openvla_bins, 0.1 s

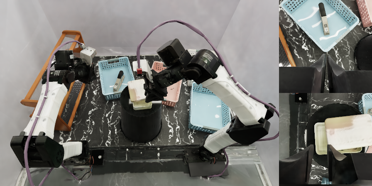R 27 12 617, -74 41 53, -5 -83 56, 27. L -221 -83 788, 40 -26 88, 88 39 -29, 0. Camera 864, -1 -57 -82

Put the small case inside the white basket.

128 127 128 128 128 129 74 129 128 128 128 128 128 0
